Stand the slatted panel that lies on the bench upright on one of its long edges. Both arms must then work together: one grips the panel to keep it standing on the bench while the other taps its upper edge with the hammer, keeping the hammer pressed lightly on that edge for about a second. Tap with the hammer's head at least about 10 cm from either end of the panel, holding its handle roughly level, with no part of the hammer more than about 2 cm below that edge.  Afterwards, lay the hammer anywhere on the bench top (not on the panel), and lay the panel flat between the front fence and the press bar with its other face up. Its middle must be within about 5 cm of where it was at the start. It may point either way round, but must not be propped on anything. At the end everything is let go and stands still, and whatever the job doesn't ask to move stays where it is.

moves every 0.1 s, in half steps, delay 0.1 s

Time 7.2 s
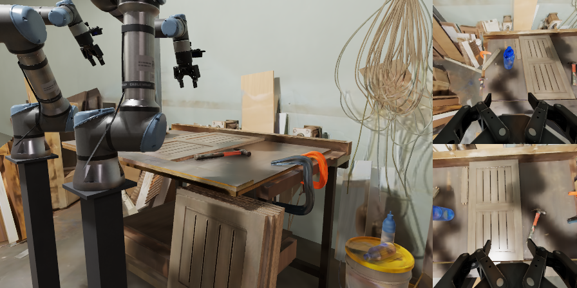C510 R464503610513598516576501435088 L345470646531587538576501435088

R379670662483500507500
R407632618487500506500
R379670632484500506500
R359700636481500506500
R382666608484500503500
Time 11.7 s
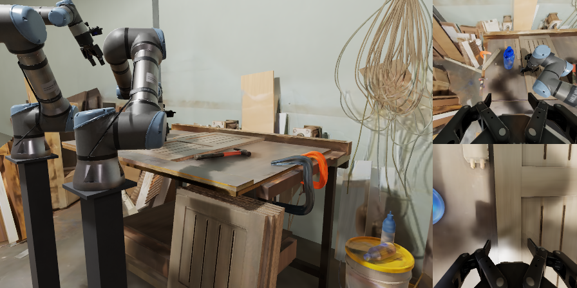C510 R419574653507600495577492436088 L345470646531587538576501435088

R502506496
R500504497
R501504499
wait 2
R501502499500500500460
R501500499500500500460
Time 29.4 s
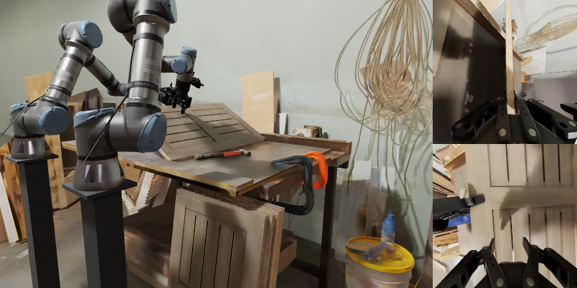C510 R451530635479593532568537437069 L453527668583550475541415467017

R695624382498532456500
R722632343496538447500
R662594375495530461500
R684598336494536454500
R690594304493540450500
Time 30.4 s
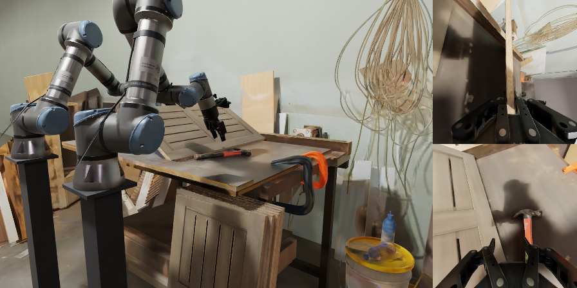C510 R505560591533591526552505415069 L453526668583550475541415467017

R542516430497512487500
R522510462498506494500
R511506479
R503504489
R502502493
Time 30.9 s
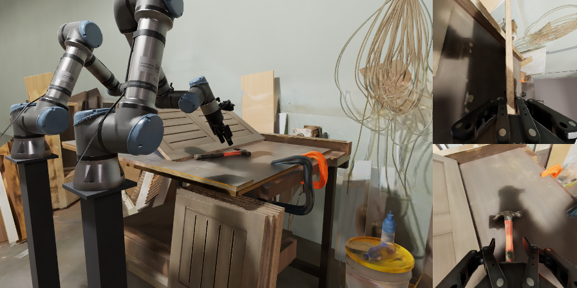C510 R512563581541589522547500412069 L453526668583550475541415467017

R499502496
hold
hold
hold
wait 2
R499506501500500500486 L497488503503500503490
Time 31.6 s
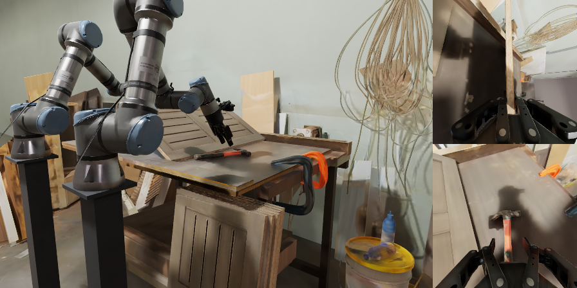C510 R512563580541589521546500411069 L453526668583550475541415467017

R497510500500500500486 L494478505507500507490
R496516498500500500486 L491468508509498510490
R496518498 L490466509509498510490
R495520497500500500493 L490464509509498510490
R495522497 L488460511511500512490
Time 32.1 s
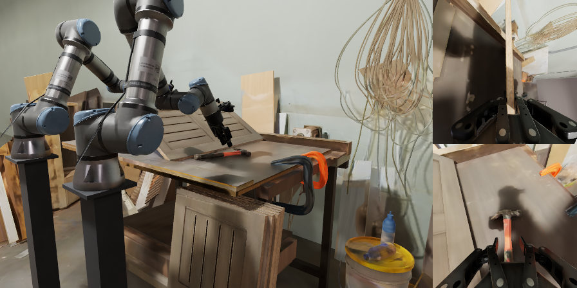C510 R512564580541588522546500411055 L452523669581553477544417464017

R495524497 L488458511511500512490
R495522497 L490462509511500512490
R495522497 L488460511511500512490
R495522497 L488460511512498513490
R495522497 L488458511512498513490
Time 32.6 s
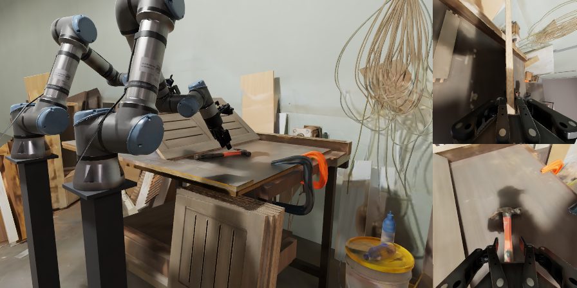C510 R511567580541588522546500411055 L450518670578559480548422460017

R496520496 L490462509511498512490
R497520497 L488462511509500513490
R499522499 L488460511510500515490
R499522499 L488458511512500516490
R499520499 L490462509512500513490
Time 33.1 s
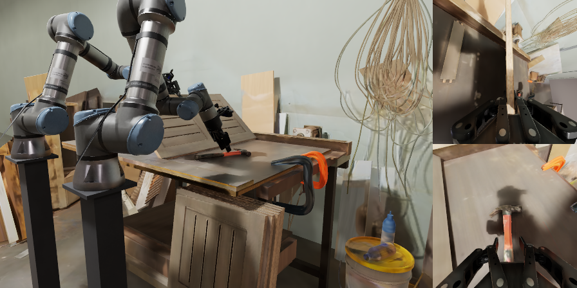C510 R511569579541588522546500411055 L448512671574565483554428457017

R499518499 L488460511512498513490
R500516500 L488460511512498513490
R500516500 L487458512513498515490
R500514500 L490462509512500513490
R500512500 L488462511513500515490
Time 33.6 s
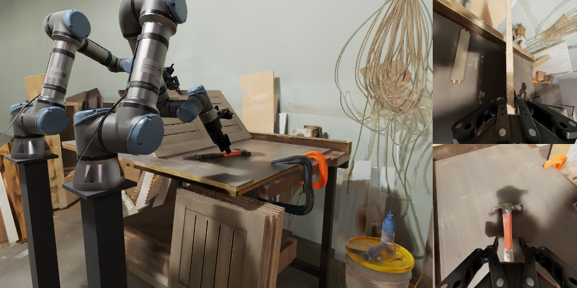C510 R511572579541588522546500411055 L447506673569571488559435453017

R499512499 L488460511512500516490
R499512499 L488458511513500518490
R499512499 L487454512514498519490
R500510500 L487452512516498521490
R500510500 L487456512516498518490
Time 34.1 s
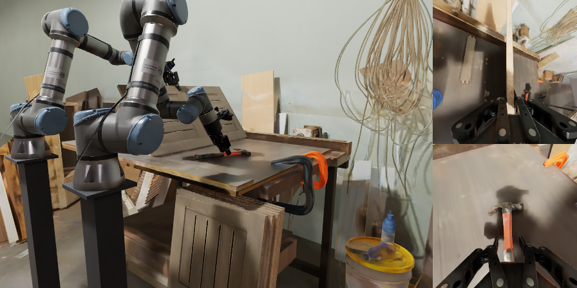C510 R510573579541588522546500411055 L445500674563577493564443449017

R500508500 L487456512517498519490
R500506500 L487454512517500519490
R500504500 L488460511516500518490
R500504500500500500460 L488458511516500521490
R500502500500500500460 L488458511517500522490
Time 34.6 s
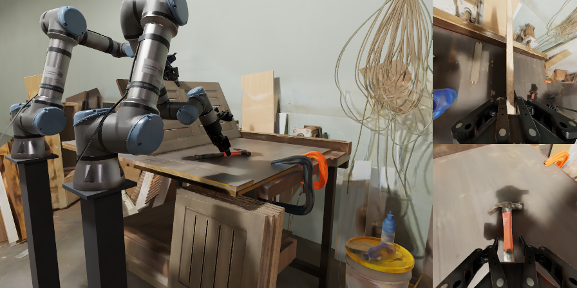C510 R510574579541588522546500411055 L443494676555584500570454445017

R500502500500500500460 L490466509514500519490
L490466509516498521490
R500500500500500500460 L490466509517498522490
R500500500500500500471 L490468509518498524490
R500500500500500500476 L491468511520498525490
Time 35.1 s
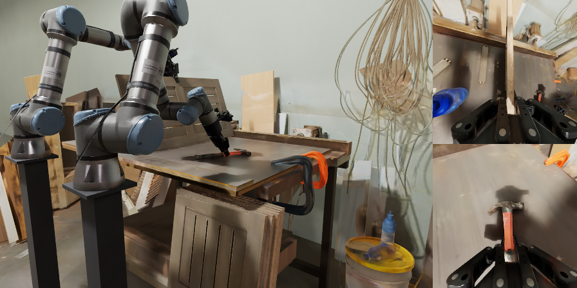C510 R511574579541588522546500411024 L441489677546589507574466442017

R500500500500500500476 L491474511521500527490
R500500500500500500476 L492478509521500527490
L494482508520500525490
L495486507518500524490
R500496500 L495492507516500521490
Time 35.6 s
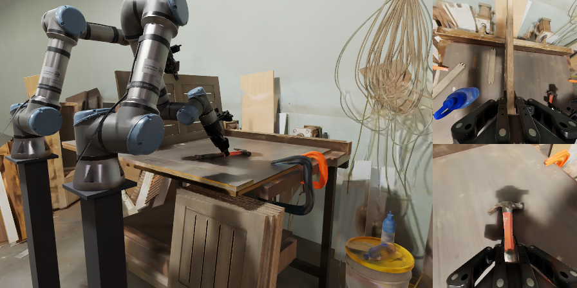C510 R511574579541588522546500411024 L440485678534593516578482440017

R500494500 L497494505516500518490
R500488500 L498496504513500515490
R500482500 L498496504512500513490
R500476500 L500498503508500509490
R501470501 L500498503505500506490
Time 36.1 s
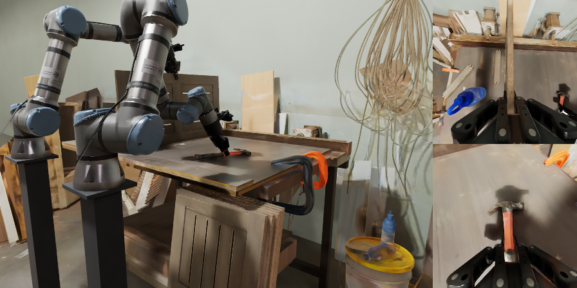C510 R510574579541589521546500411024 L440484679525594523579494439017

R501470501
R500470503
R500472503 L500500503
R501474504 L500502503
R501476504
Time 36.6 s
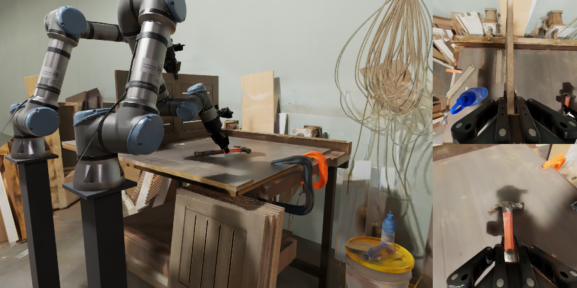C510 R510570579541589521546500411024 L440484679523594525579497439017

R501476504
R501478504 L500504500
R503478503
R503480503 L500504500
R503482503 L500504500
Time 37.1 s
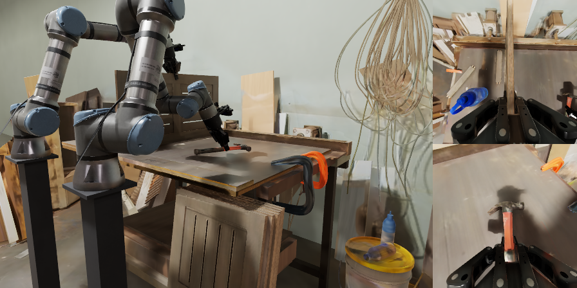C510 R510568579541589521546500411024 L440484679523594525579497439017

R501482501 L499506499
R501486501 L499504499
R500486503 L499506499
R500488503 L499506499
R501488504 L499506499
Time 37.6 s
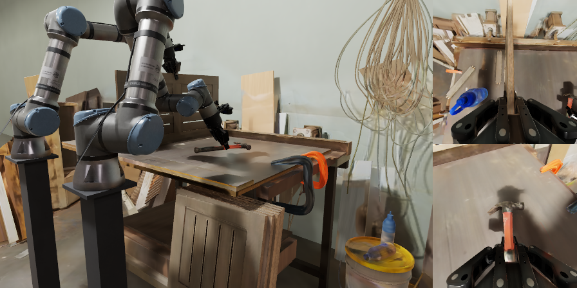C510 R510566579541589521546500411024 L440484679524594525579496439017

R501486504 L499506499
R501486504 L499506499
R503486503 L499506499
R503486503 L499506499
R503486503 L499508499
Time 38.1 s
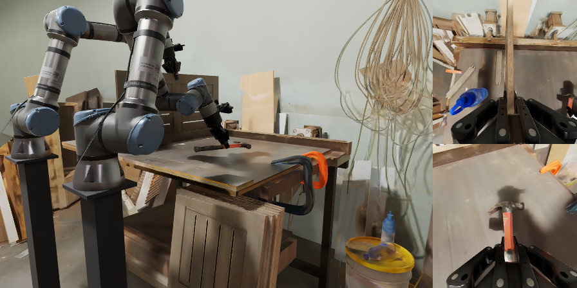C510 R510565579541589521546500411024 L440484679524594525579496439017

R503486503 L499508499
R501488501 L499508499
R501490501 L499510499
R501490501 L499510499
R501492501 L500510497
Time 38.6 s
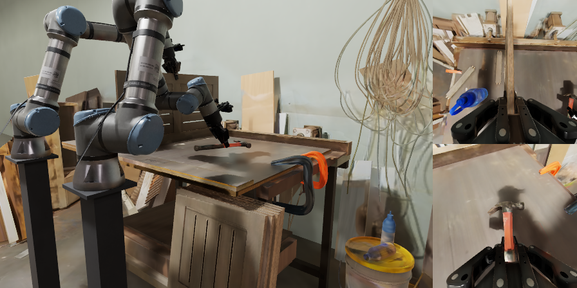C510 R510564579541589521546500411024 L440484679524594525579496439017

R501494501 L500510497
R501494501 L500510497
R501496501 L499510499
L499510499
L499510499
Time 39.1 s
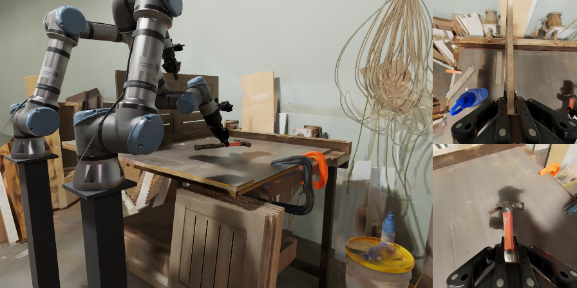C510 R510563579541588522546500411024 L440484679524594526579496439017

L499510499
L499510499
L499510499
L499510499
L499510499
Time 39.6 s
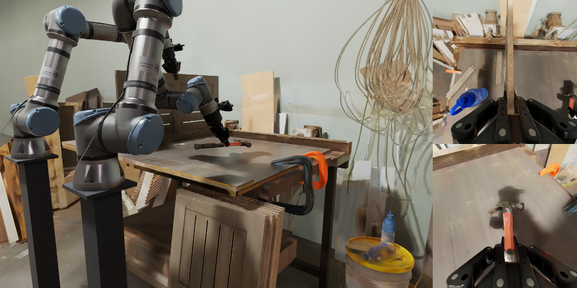C510 R510563579541588522546500411024 L440484679524594526579496439017

L500510497
L500510497
R492496512504500502490 L500510497
R472478544517500507490 L499510499
R437450591537500515490 L499510499
R392408647562498528490 L499510499
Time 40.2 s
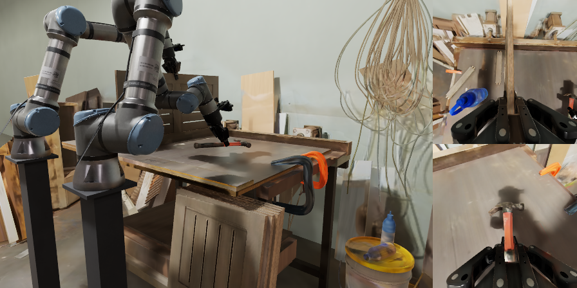C510 R510562580541588524546503411024 L440484679524594526579496439017

R341358692583494542490 L499510499
R362376661570494537490 L499510499
R320334676581488549490 L499510499
R361370626560490538490 L499510499
R312320641572482551490 L499510499
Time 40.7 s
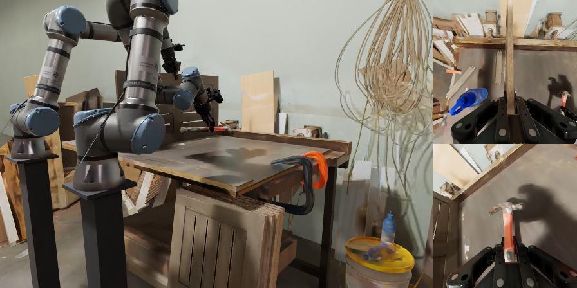C510 R490546604525580555544541420024 L440484679524594526579496439017

R352358602556484539490 L500510497
R295302607569474554490 L499510499
R338342577553478541490 L499510499
R282288568563464556490 L499510499
R329334545547470544490 L499510499
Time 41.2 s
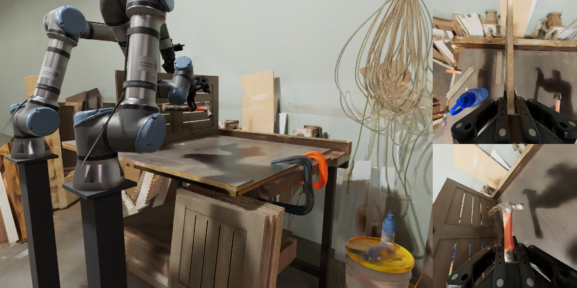C510 R465521621501561579537574443024 L440484679524594526579496439017

R279286525555456556490 L499510499
R328334511541464543490 L500510497
R287296486548452551490 L499510499
R337344482536462538490 L499510499
R304318452540450545490 L499510499
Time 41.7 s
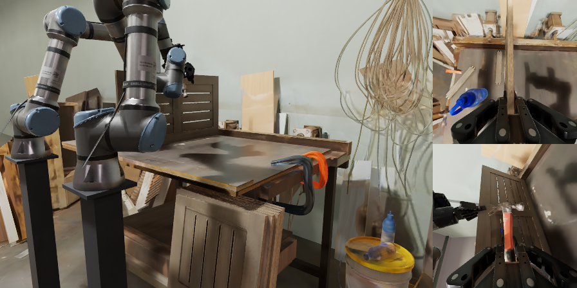C510 R436494626472535589523593471024 L440484679524594526579496439017

R354364456529460533490 L499510499
R333346429530452537490 L499510499
R332348411529448536490 L500510497
R337356401528446531490 L500510497
R368384412523454525490 L499510499
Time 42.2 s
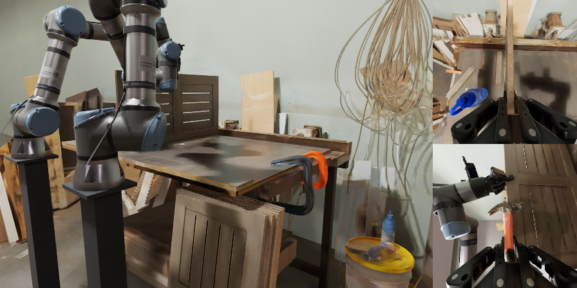C510 R411471618447512584508599491024 L440484679524594526579496439017

R409422434515468516490 L499510499
R444454459508480509490 L499510499
R472476477504490504490 L499510499
R485486489 L499510499
R492492494 L499510499
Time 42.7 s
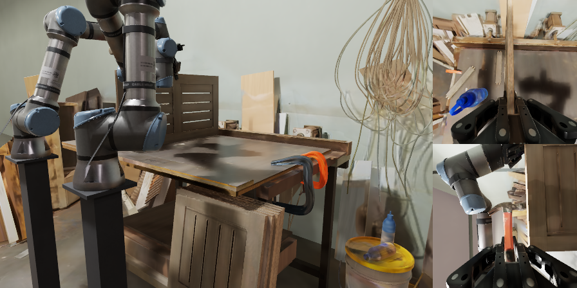C510 R398459609433501575500600499024 L440484679524594526579496439017

R495494497 L499510499
R496496498 L499510499
L499510499
L499510499
L499510499
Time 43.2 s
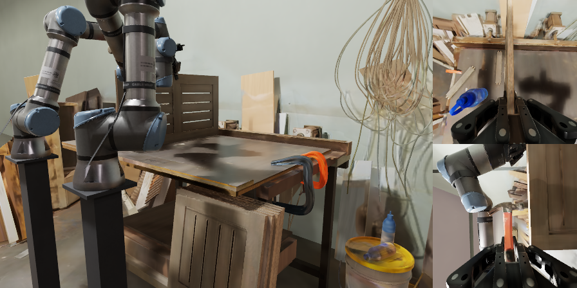C510 R397458608433500574500600500024 L440484679524594526579496439017

L500510497
L499510499
L500510497
L499510499
R495504507 L499510499
R488506511 L499510499
R485508513 L499510499
R482512516 L499510499
R482512516 L499510499
R482514516 L499510499
R484514515 L499510499
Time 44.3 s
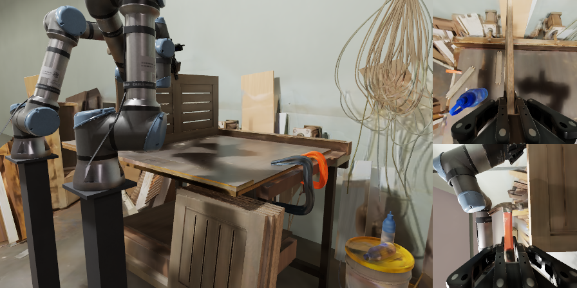C510 R395459610433500574500600500024 L440484679524594526579496439017

R487516512 L499510499
R490516509 L499510499
R493516507 L499510499
R493516504 L499510499
R494516502 L500510497
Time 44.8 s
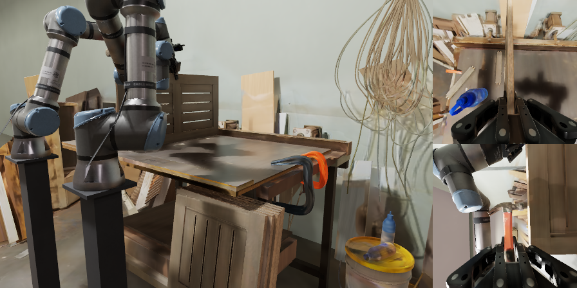C510 R393461612433500574500600500024 L440484679524594526579496439017

R496516501 L499510499
R496516501 L499510499
R499514501 L499510499
R499514501 L499510499
R499514501 L499510499
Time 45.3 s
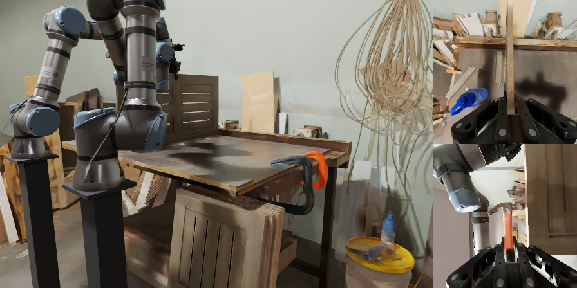C510 R393463612433500574500600500024 L440484679524594526579496439017

R499514501 L499510499
R500512500 L499510499
R499512499 L499510499
R499512499 L499510499
R499512499 L500510497
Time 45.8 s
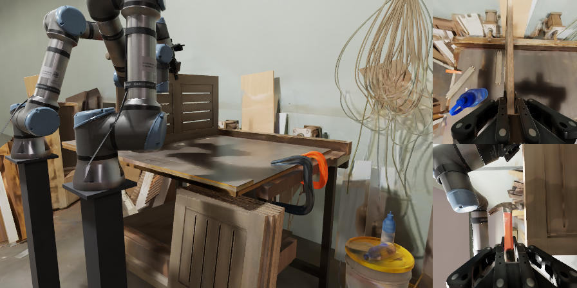C510 R393464612433500574500600500024 L440484679524594526579496439017

R500512500 L499510499
R499512501 L499510499
R499512501 L499510499
R500512500 L499510499
R500512500 L499510499
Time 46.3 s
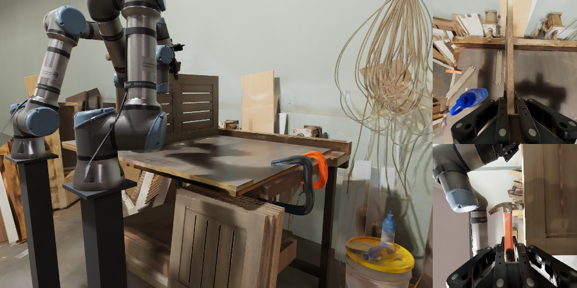C510 R393465612433500574500600500024 L440484679524594526579496439017

R500512500 L499510499
R500510500 L499510499
R499510501 L500510497
R499510501 L499510499
R499508501 L499510499
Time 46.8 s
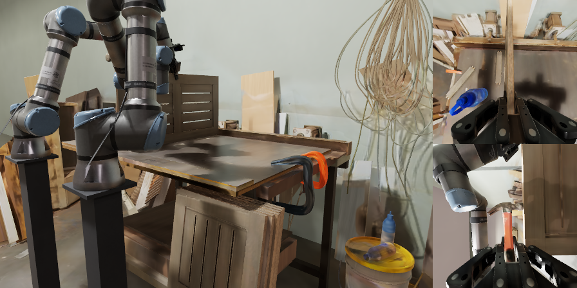C510 R393465612433500574500600501024 L440484679524594526579496439017

R499506501 L499510499
R500504500 L499510499
R500504500 L499510499
L499510499
L499510499
L499510499
L499510499
L499510499
L499510499
L499510499
L499510499
L499510499
L499510499
L499510499
L499510499
L499510499
L499510499
L499510499
L499510499
L499510499
L499510499
L499510499
R504492499 L499510499
R507480496 L499510499
R509478495 L499510499
R515472490 L499510499
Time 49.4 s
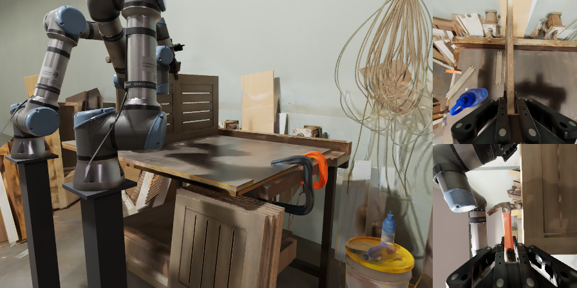C510 R393466612433500574500600500024 L440484679524594526579496439017

R519466483 L499510499
R519470483 L499510499
R521466481 L499510499
R521462481 L499510499
R518466484 L499510499
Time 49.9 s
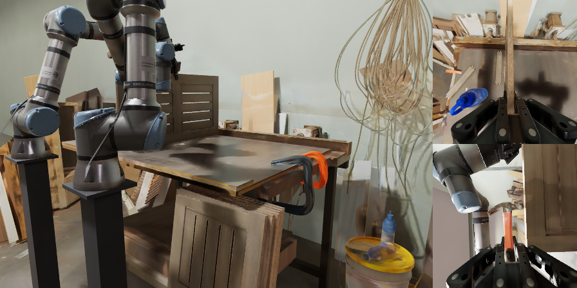C510 R395462610433501574500600499024 L440484679524594526579496439017

R513472488 L499510499
R509480492 L499510499
R504486496 L499510499
R503490497 L499510499
R501492499 L499510499
